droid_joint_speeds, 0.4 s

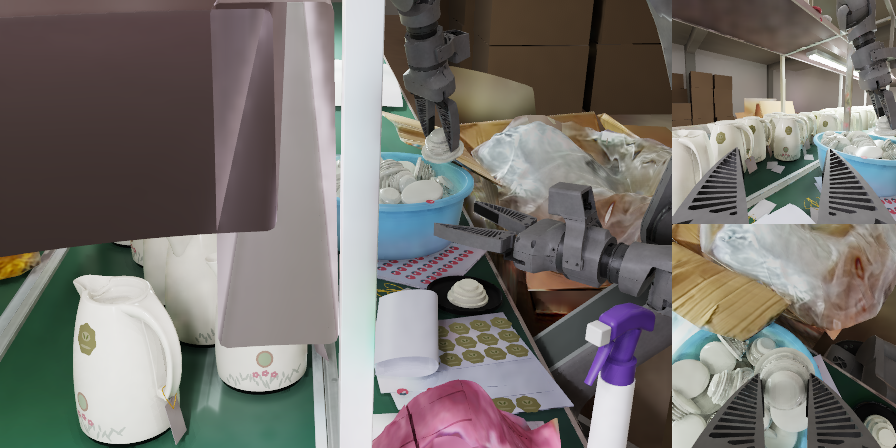R joints 71 -47 -161 -116 -43 73 27, 281 -384 236, -23 -27 -93, -58 81 -10, 57. L joints 125 27 7 -122 -10 -26 -20, 319 23 227, 74 -67 0, -67 -74 0, 107. Camera 577 1222 714, -5 -92 -38, -100 5 0

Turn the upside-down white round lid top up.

[0.15, -0.11, 0.16, -0.24, -0.34, -0.07, -0.36, 0.75, 0.00, 0.00, 0.00, 0.00, 0.00, 0.00, 0.00, 0.10]
